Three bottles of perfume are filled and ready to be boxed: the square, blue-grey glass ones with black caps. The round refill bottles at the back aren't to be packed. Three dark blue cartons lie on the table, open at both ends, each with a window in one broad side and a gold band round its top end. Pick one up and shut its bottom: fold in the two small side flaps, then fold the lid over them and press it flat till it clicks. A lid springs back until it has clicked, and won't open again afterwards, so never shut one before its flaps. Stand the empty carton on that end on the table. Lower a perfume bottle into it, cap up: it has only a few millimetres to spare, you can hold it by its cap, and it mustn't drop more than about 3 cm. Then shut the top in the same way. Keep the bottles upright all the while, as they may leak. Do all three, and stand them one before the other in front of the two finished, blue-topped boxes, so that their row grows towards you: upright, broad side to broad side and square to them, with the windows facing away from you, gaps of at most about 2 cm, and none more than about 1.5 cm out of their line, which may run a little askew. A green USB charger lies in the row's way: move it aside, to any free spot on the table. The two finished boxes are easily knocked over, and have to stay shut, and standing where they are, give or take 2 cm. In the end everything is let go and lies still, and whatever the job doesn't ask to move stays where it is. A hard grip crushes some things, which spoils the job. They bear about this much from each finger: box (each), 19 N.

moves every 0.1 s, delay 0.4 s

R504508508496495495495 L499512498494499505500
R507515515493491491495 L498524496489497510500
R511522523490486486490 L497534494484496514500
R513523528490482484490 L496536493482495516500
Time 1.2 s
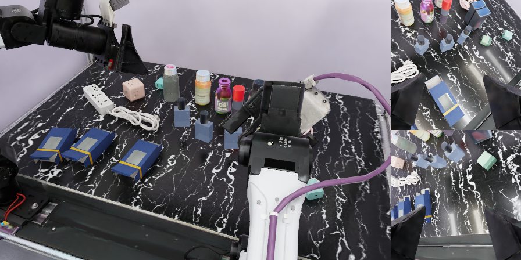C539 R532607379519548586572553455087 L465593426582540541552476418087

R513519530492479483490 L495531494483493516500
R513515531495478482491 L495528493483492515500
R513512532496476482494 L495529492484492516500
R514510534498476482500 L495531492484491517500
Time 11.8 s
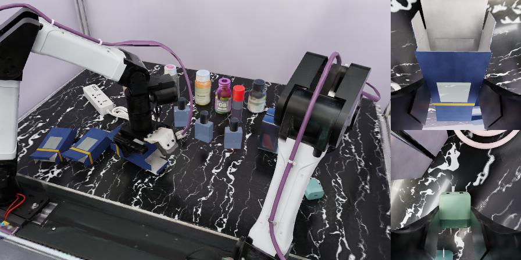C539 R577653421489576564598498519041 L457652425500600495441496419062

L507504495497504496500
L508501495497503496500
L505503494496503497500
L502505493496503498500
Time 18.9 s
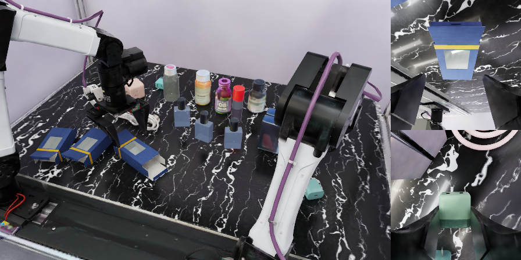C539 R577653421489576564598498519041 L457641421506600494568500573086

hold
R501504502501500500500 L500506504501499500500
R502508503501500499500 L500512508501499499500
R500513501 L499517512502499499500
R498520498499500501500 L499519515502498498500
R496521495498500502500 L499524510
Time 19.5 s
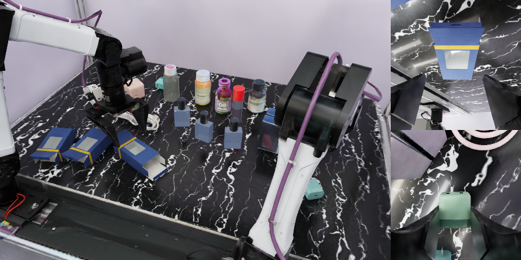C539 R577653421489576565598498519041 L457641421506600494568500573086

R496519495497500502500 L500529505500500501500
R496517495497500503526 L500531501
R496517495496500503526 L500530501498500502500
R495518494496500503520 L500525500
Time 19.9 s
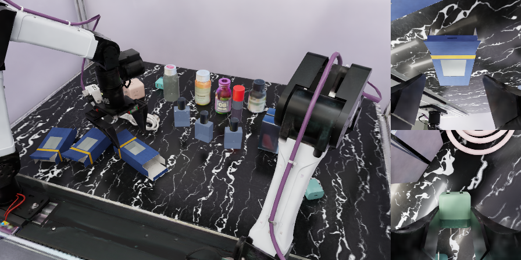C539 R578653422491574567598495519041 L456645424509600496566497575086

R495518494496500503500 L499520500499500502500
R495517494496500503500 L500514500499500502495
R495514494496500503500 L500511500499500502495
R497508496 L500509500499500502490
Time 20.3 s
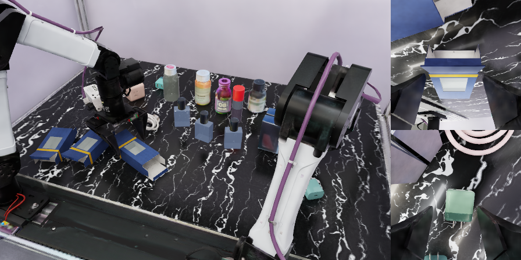C539 R578653423491573567598494519066 L455652424508600495567498575086

R498502498 L499509499498500502490
L499509499498500503490
L498509499498500503490
L499507499498500502490
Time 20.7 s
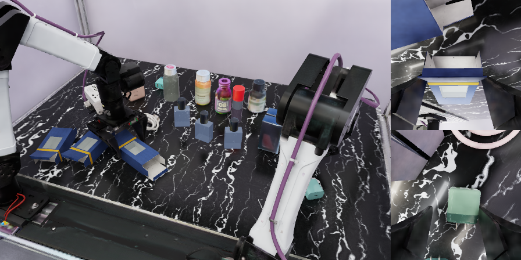C539 R577657421489575565598497519066 L456653424508600496567497575080

L500503500500500501490
L501499501500500500490
L501499501501500500492
L501499501501500500495
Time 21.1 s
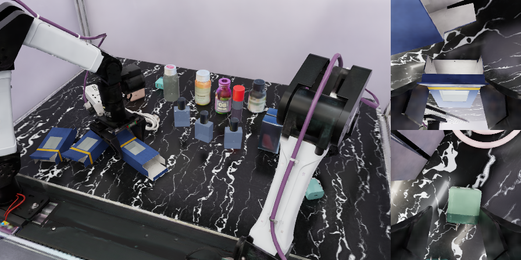C539 R577657421489575565598497519066 L455656423506600494567500575065

L501499501501500500495
R500484500 L501499501501500500505
R500469499499501501500
R500454499499502501500
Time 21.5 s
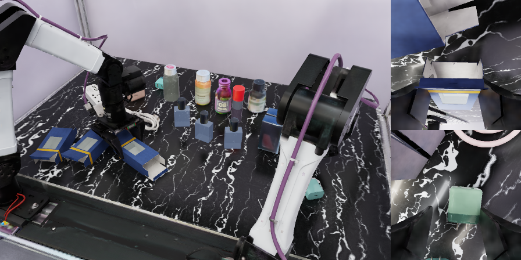C539 R577658421489576565598498519066 L455656423506600494567501575062

R501438505504504498521
R500430508509506495521
R497431507511507494515
R498448507509506495500 L500499502
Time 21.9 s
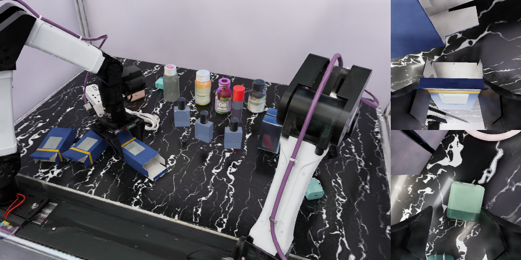C539 R575656419486578561598502519066 L455656423506600494567501575062

R490456506508506495500 L500499502
R480461505507505495500
R472458503508506495500
R467456502510507494500
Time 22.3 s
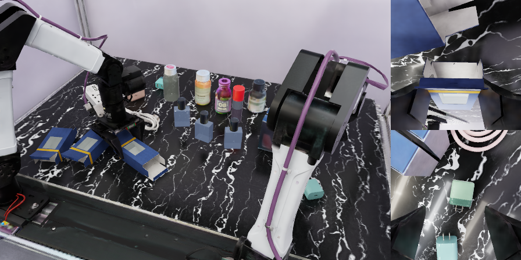C539 R576638419494573568599497513086 L455656423506600494567501575062

R467457502511508493500
R467461502511508493500
R467465503511509493500 L498487499500503500500
R467467504512510493500 L496475497499506501500
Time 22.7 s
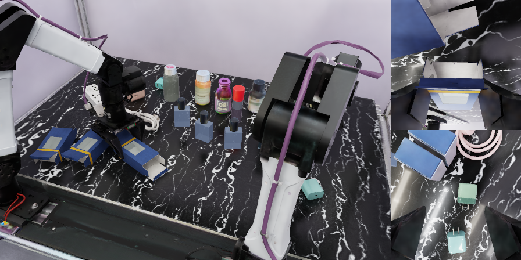C539 R568629419498570571599493509086 L455656423506600494567501575062

R467468504513510493500 L494465494499508501500
R466469504514510493500 L493464500499511500500
R466470504514511494500 L491468506499513499500
R466471504515511494500 L490474512499515499500
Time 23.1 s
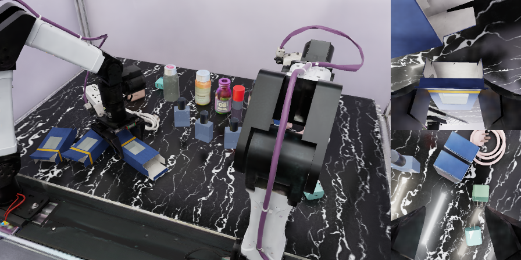C539 R555621417505565575599488504086 L456655424506600495567500574062

R480475506513510495500 L489484509499512499500
R481477505513510496500 L495487509499513500500
R478477505514510496500 L501489508498514500500
R470477504515510496500 L508485514499516498500
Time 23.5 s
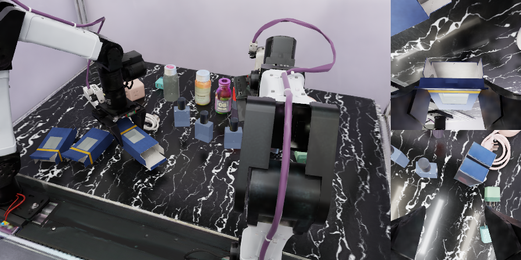C539 R540615416510559580599483500086 L455645428507600498574496567062

R460475503516508496500 L513486515500517498500
R463473503517510496500 L514488512499518498500
R469475503517512497500 L515489508499518499500
R469479502516511498500 L517491505499518499500
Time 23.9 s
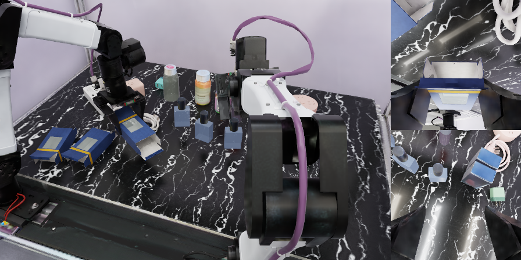C539 R530613415515554583598479496086 L457639433510600500581492558062

R469482502515510499500 L518492501499518499500
R465485502514509499500 L520492500498518499500
R475488503512508500500 L516495496498515500500
R474491503512509500500 L518496493498515499500
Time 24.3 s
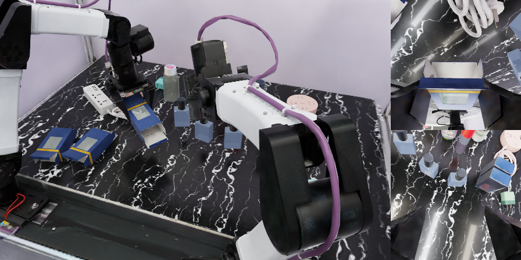C539 R516610413518546587597475493086 L462635440513599503588487545062

R472490503514509501500 L518497491497515499500
R463491501516509501500 L523495493498516499500
R467491501514507501500 L521496494498514499500
R478501498513508501500 L521497491498515499500
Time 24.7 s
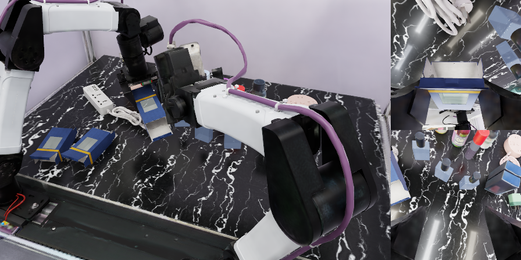C539 R505610412520540589596474490086 L467632443515599505593484533062

R487511495511508500500 L520497489498515499500
R487522491510507498500 L524496489498516498500
R487518492508505498500 L520499489498514499500
R493505498508505500500 L524499486498516498500
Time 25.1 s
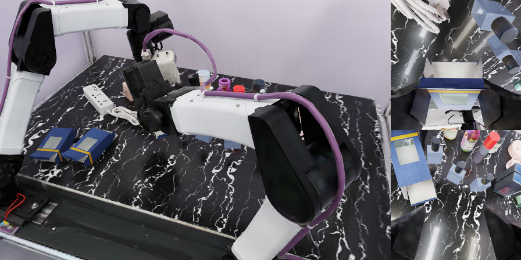C539 R493612411521533592595472488086 L473629444517598506596482521062

R498491503509506503500 L525499485499516498500
R500486504509506504500 L528498486500516497500
R501488503507505503500 L521500486498513497500
R500490502506504503500 L515502483497512498500
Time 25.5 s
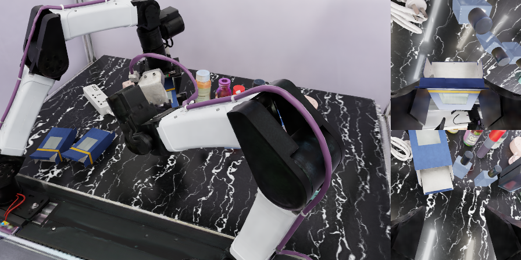C539 R489621407524531592593467487086 L480627445520598507597480509062

R500491502506504502500 L511503483497510499500
R499492501505503502500 L512503482497510499500
R499494501504502501500 L514502482497509498500
R500497500 L513503483497508498500
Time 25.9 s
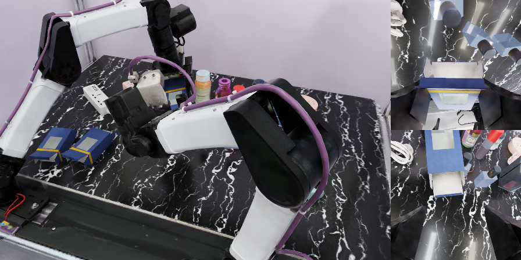C539 R490620408525528592594469484086 L486626443523597508597477497062

L511504485497507498500
L511503486497507498500
R500502499 L513503486497508498500
R500503499 L512503487497507498500
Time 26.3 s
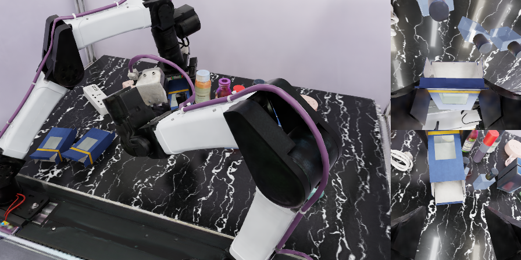C539 R490617408528524593594472479086 L489625441525597507597476491062

R500503499 L509504488497506499500
R500502499 L504505489496505500500
L503505491496504499500
L504505492496504499500
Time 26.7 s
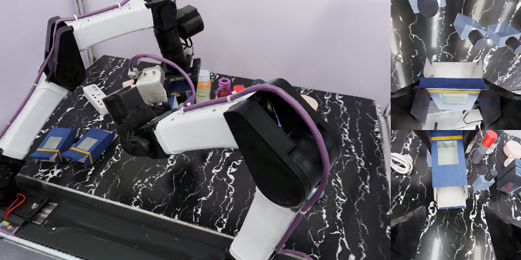C539 R490617408528524593594472479086 L491625440526596508596475488062

L504505492496503499500
L504505493496503499500
L503505494497502500500
L502504495
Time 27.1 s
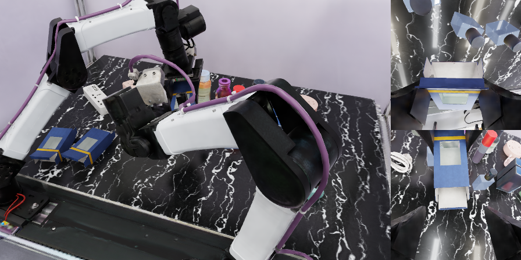C539 R490618408528524593594472479086 L491625439526596507596475486062

L501502497
hold
hold
L499499501
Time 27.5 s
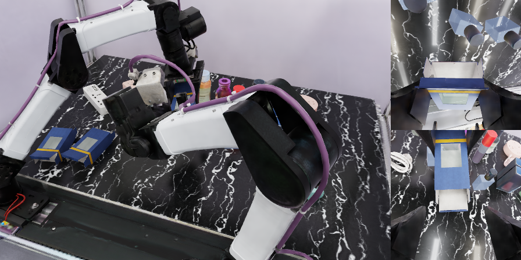C539 R490618408528524593594472479086 L492626437526596504595474485062

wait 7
R498501512499498501500
R497503524499496501500
R501504534500497502500
R504501541502499503500
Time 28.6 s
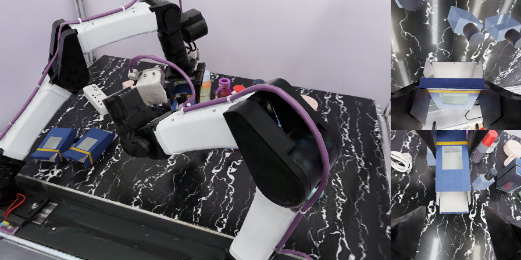C539 R490618408528524593594472479086 L492626437526596503595474484062

R504499535504500504500
R501498528505499505500
R500500520506500505500
R503503515505501504500
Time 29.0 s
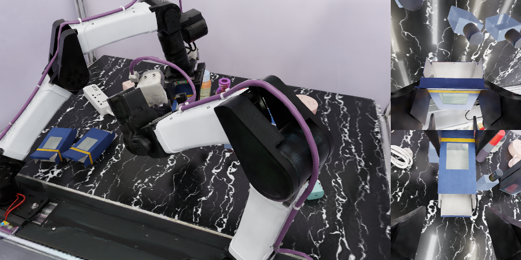C539 R491623413526528592593468483086 L492626437526596503595474484062

R506505510504502503500
R507507503502502502500
R505505499502502502500
R504503497503502502500
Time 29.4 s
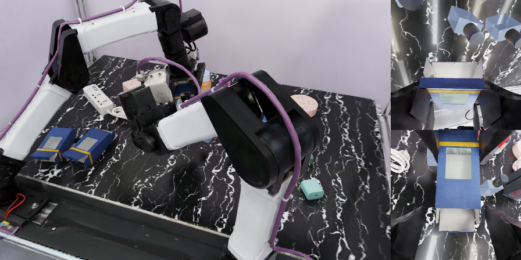C539 R491625418525528593594470484086 L492626437526596503595474484062

R503500498503502502500
R503498498503502502500
R501495497504502503500
R500496495504502503500
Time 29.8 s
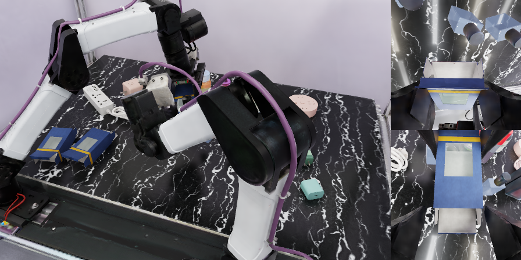C539 R493628418525529592594469484086 L492626437526596503595474484062

R500496493504501503500
R501492496505502504500
R502489499506503504500
R502488502506504505500
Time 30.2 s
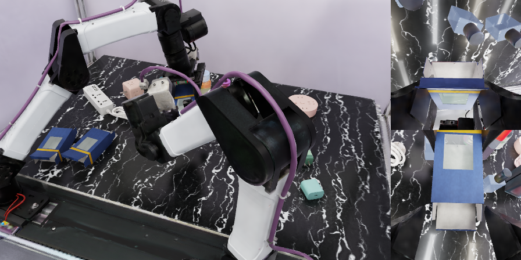C539 R493631416525530592593467485086 L492626437526596503595474485062

R502489503506504505500
R503489502506504504500
R503489502506504504500
R502490502505503504500
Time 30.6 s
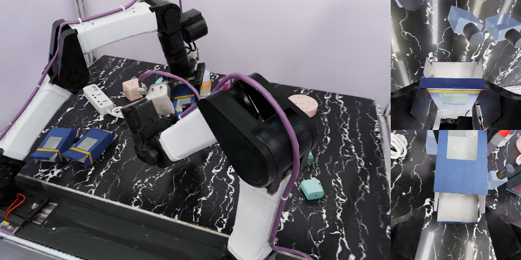C539 R492631415524530592593467487086 L492626437526596503595474485062

R502492502504502503500
R501496501
hold
hold
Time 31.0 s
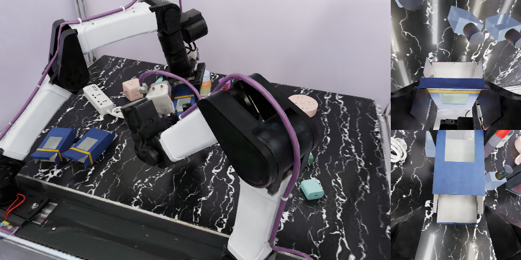C539 R493630415525528593594469484086 L492626437526596503595474485062

hold
hold
R500501500499500499495
R500501500499500499495
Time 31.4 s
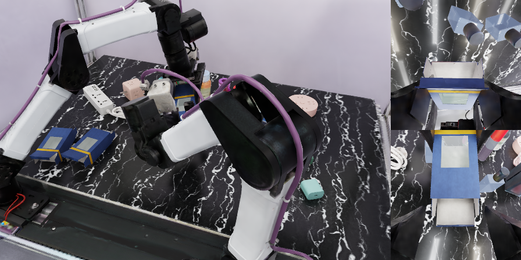C539 R493628415526526593594472482086 L492626437526596503595474485062

R500501500499500499490
R500501500499500500490
R500501500499500499490
R500501500499500499490
R500501500499500499490
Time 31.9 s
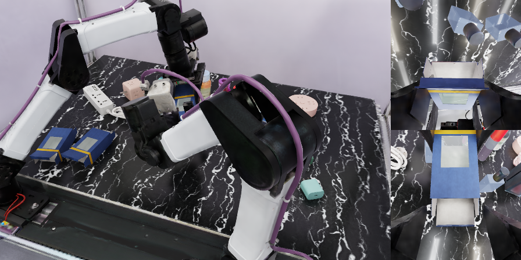C539 R493628415526526593594472482080 L492626437526596503595474485062

R500501500499500500490
R500500500499500500490
R499500501500500500490
R499499501500500500490
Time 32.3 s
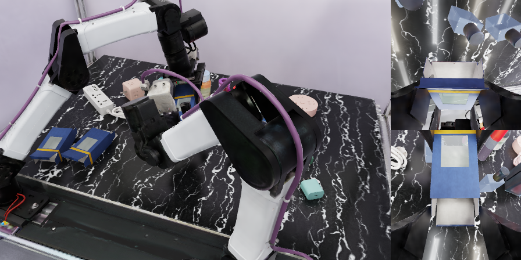C539 R493629415526526593594472482065 L492626437526596503595474485062

R499498502500500501490
R499498502500500501490
R498498502501500501490
R498497502501500501490
